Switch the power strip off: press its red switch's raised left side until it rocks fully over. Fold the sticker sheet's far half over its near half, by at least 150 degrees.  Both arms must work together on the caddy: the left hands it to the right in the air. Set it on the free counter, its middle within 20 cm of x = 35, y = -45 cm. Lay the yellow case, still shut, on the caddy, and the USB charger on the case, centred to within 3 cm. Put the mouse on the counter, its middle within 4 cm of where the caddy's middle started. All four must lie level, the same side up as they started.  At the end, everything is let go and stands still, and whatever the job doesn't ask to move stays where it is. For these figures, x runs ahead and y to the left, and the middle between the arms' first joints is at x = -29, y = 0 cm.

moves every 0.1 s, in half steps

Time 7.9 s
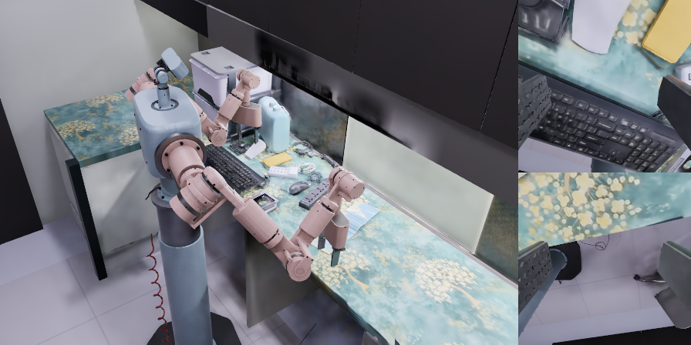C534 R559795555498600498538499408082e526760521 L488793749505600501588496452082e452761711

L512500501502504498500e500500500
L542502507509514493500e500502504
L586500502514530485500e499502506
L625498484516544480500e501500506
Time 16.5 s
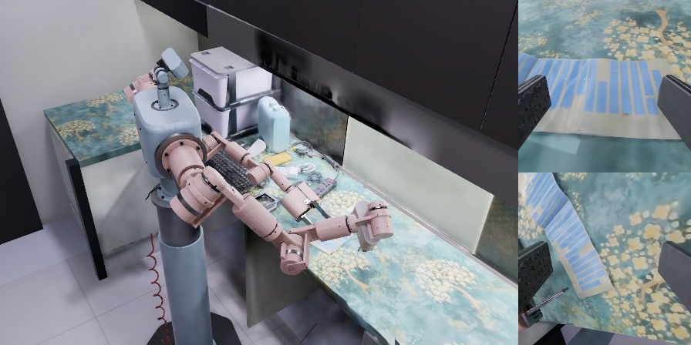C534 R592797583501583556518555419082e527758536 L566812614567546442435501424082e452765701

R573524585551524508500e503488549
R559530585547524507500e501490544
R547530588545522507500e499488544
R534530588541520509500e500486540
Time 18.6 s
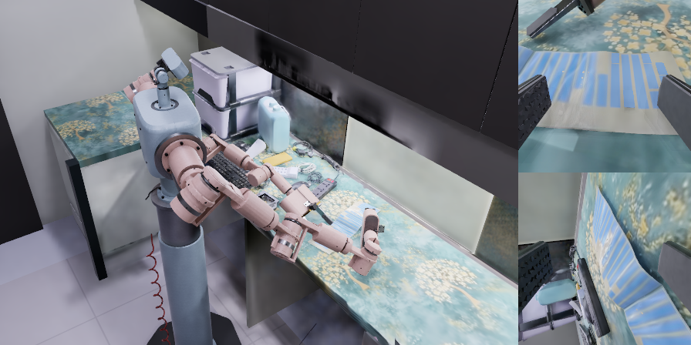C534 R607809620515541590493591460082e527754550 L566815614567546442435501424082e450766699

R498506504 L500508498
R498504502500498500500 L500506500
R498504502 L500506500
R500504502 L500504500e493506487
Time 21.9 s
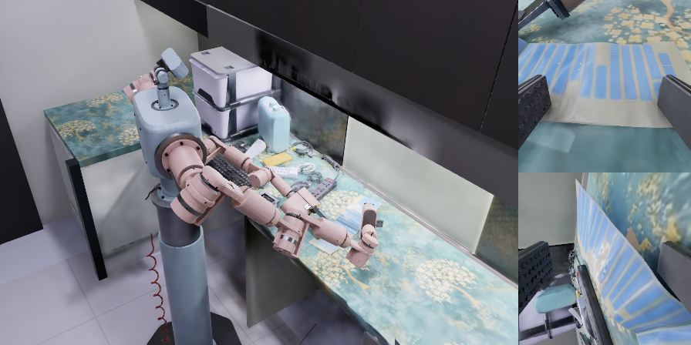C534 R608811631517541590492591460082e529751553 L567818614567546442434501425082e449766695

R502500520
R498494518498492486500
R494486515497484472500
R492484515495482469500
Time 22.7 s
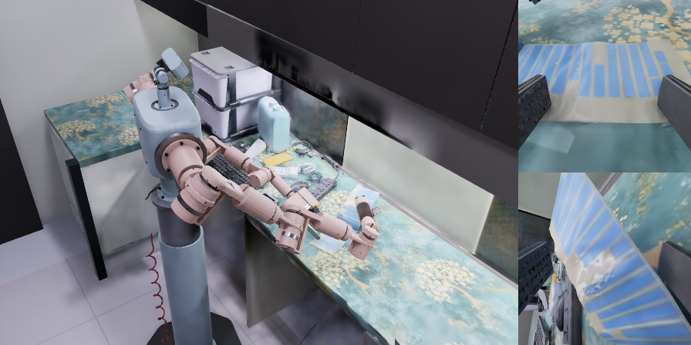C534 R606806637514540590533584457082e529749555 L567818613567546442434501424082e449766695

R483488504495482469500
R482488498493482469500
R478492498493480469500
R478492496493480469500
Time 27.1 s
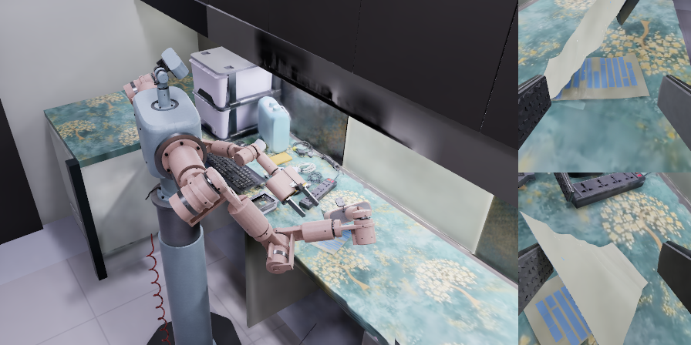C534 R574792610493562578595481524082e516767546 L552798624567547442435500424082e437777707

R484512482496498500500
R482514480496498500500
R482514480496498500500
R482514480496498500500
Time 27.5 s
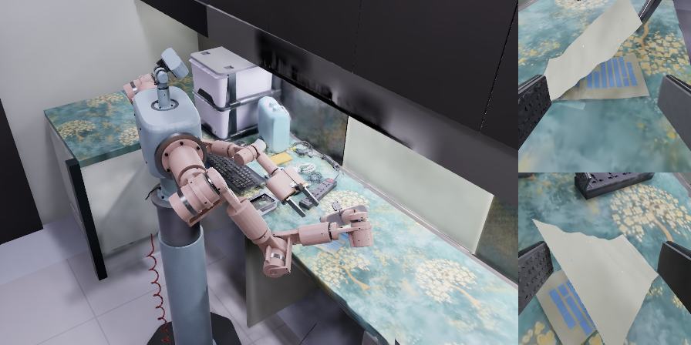C534 R571794606492565576595481526082e514770544 L552798624567547442435500424082e437777707

R482514482496498500500
R484514482496498500500
R486512484
R493498491498500500473
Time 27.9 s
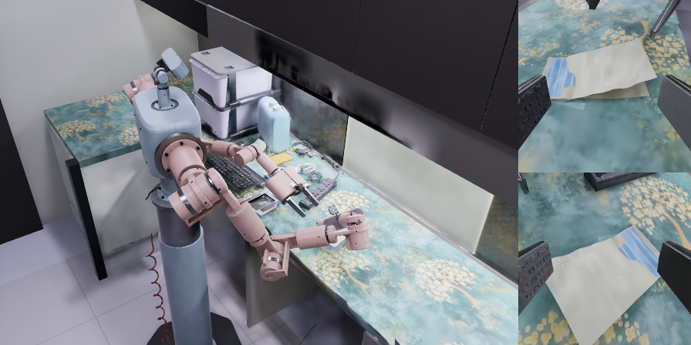C534 R567796603491566574594481528074e512771542 L552798624567547442435500424082e437777707

R496486498498500500473
R498482500498500500489
R500482500
R500486500
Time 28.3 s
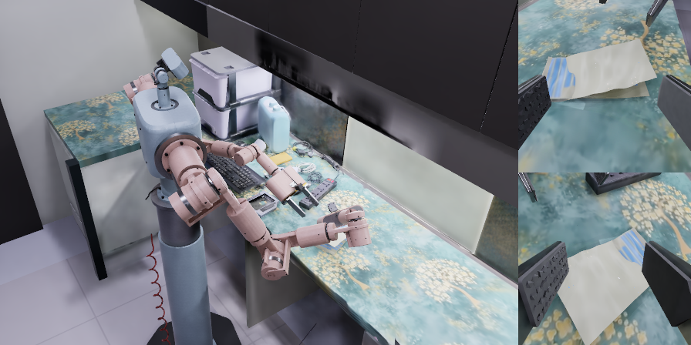C534 R567793603491567574594481528057e513771542 L552798624567547442435500424082e437777707

R500488500
R500488500
R498490500
R500490498
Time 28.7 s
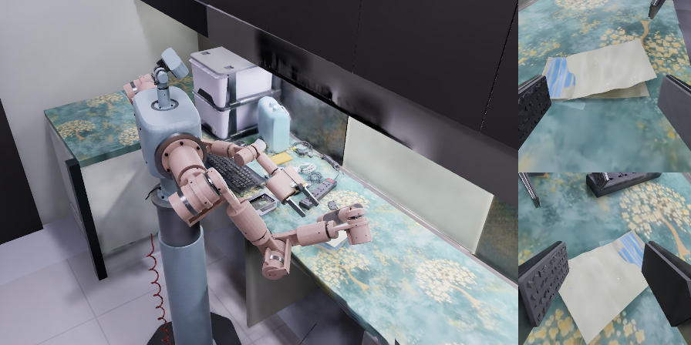C534 R567791603491567574594482528056e514770543 L552798624567547442435500424082e437777707

R500492498
R500492500
R500492500
R500494500
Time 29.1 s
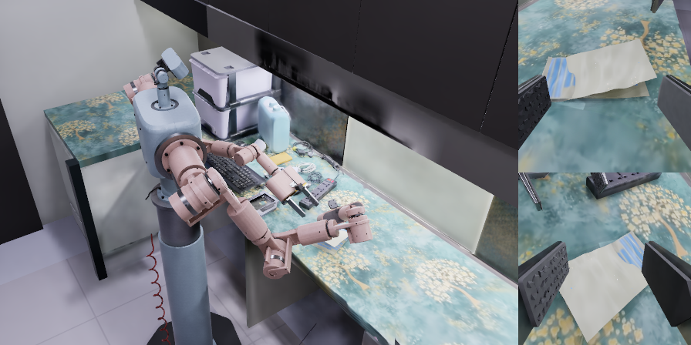C534 R567790602491567573594482528056e514770543 L552798624567547442435500424082e437777707

R500494500
R500494500
R500494500
R500494500
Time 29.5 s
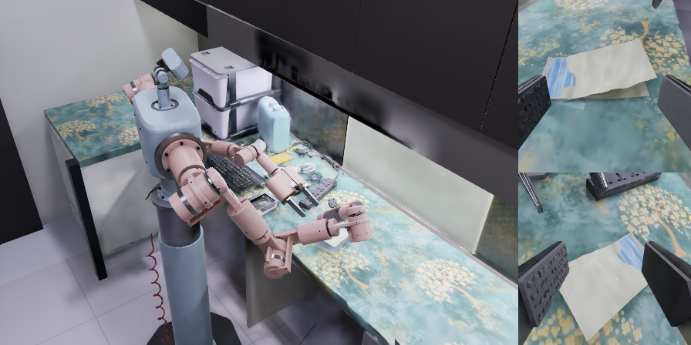C534 R567788602491567573594482528056e515769543 L552798624567547442435500424082e437777707

R500496500
R500496500
R500494500
R500494500
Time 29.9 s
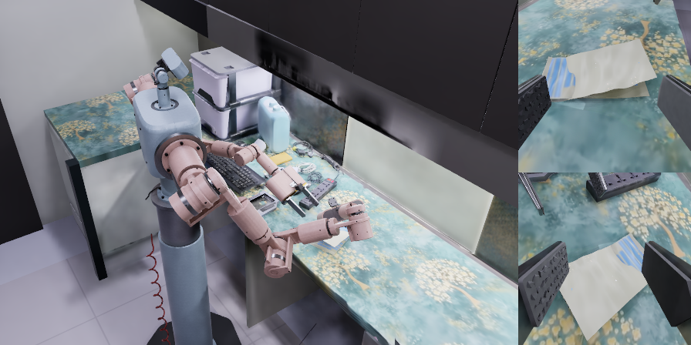C534 R567788602491567573594482528056e515769543 L552798624567547442435500424082e437777707

R500494500
R500494498
R500496500
hold
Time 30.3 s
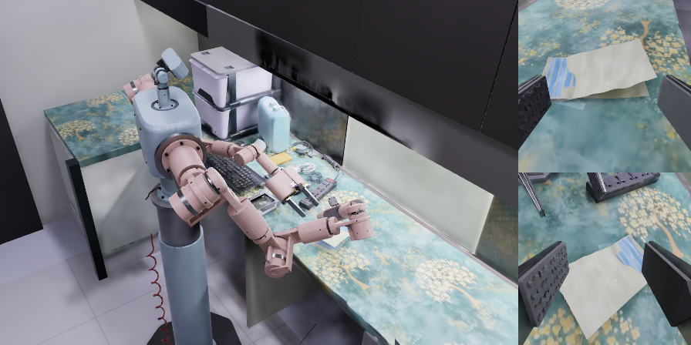C534 R567787602491567574594482528056e515768543 L552798624567547442435500424082e437777707

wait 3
L497504506502500502500e502500504
L485510523505502509500e506494523
L471516543511504513500e511488546
L456524566518506520500e517478568
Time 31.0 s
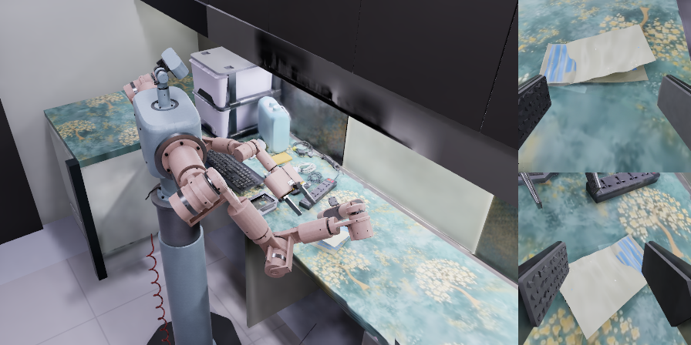C534 R567787602491567574594482528056e516768543 L547800629562555443433499426082e439775713

L438528584523510525500e521470583
L425526598527510527500e520462589
L411526611531510530500e518454595
L406520618533512528500e516450592
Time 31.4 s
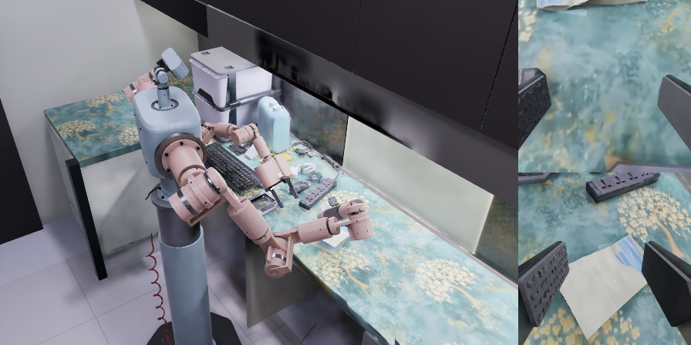C534 R567787602491567574594482528056e516768543 L530806649544576452427499431082e442767730

L408514617531510526500e511450584
L418508607528508523500e506454569
L432502587524506517500e504462555
L460498556515504510500e502474532
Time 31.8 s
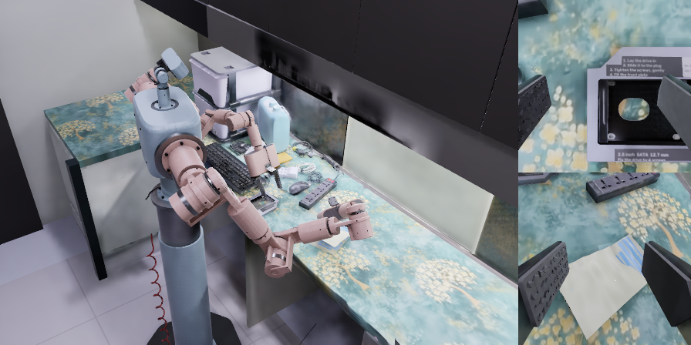C534 R567787602491567574594482528056e516768543 L514808668529589466424500435082e444759743

L485498523506502503500e500490514
L497500506
hold
hold
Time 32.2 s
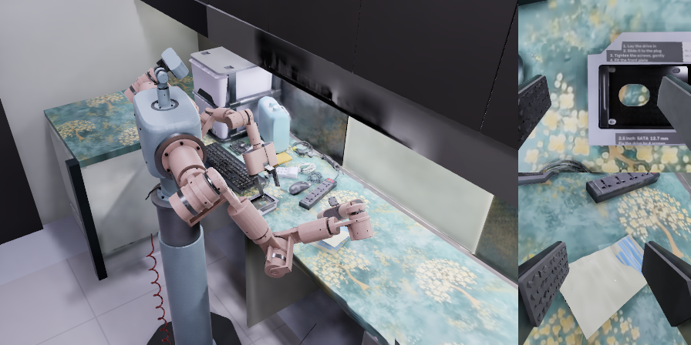C534 R567787602491567574594482528056e516768543 L512808670528590467423500436082e443758745

hold
hold
L502510502500500500464
L504518502500498502464
L504520502500498502485e487534468
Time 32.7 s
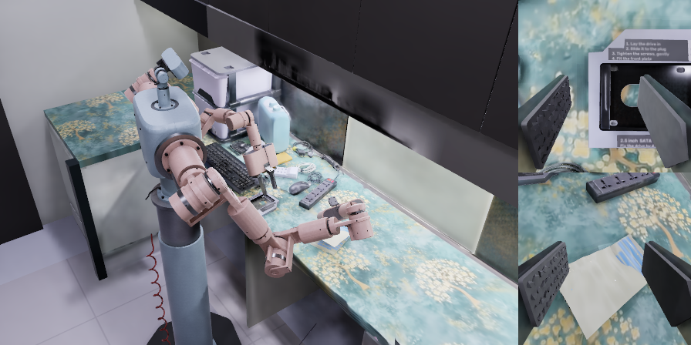C534 R567787602491567574594482528056e516768543 L513810671528590467424500435049e443759744

L504518502e482542460
L504516498
L502514498
L502512502e489526471
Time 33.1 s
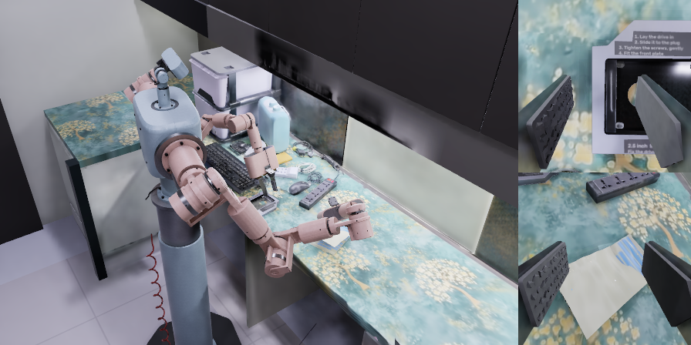C534 R567787602491567574594482528056e516768543 L514814671528590467424500435046e440765740

L502512502e486530464
L500512496
L500506498
L500506500
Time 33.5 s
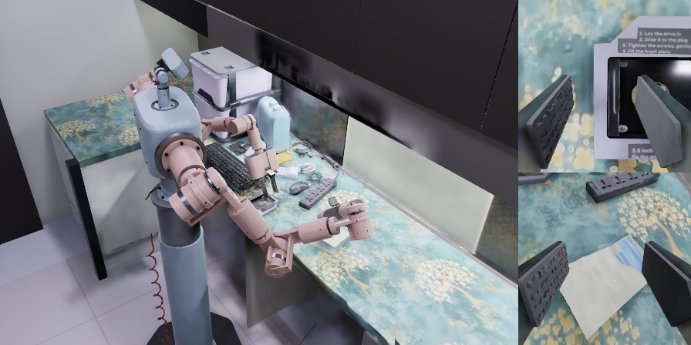C534 R567787602491567574594482528056e516768543 L514815671528590467424500435046e438768735

L500508500e491518475
L500508500e489520471
L498508496
L498506498
